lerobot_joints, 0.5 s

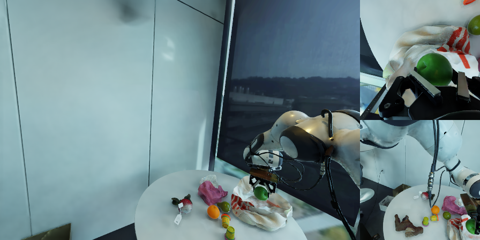R joints 15 39 -39 -104 30 132 19, 606 -230 155, -1 -3 -100, 85 53 -3, 76. Camera -5 544 702, 94 -32 -15, -31 -95 8
{"j1.pos": 15.0, "j2.pos": 39.3, "j3.pos": -39.3, "j4.pos": -103.6, "j5.pos": 29.7, "j6.pos": 131.9, "j7.pos": 19.3, "grip.pos": 86}

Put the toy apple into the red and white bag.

{"j1.pos": 5.5, "j2.pos": 47.8, "j3.pos": -34.5, "j4.pos": -95.8, "j5.pos": 34.1, "j6.pos": 132.3, "j7.pos": 12.6, "grip.pos": 40}
